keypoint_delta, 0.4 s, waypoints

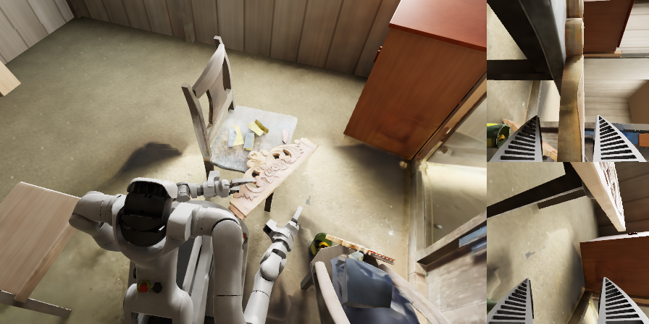R 250 1207 552, 42 48 77, 35 -87 35, 91. L 39 1183 707, 98 10 17, 10 -99 2, 74. Camera 1188, 0 81 58, 100 0 0

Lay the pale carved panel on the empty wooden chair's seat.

R501500499499496504497504499 L509499505495543501504456503
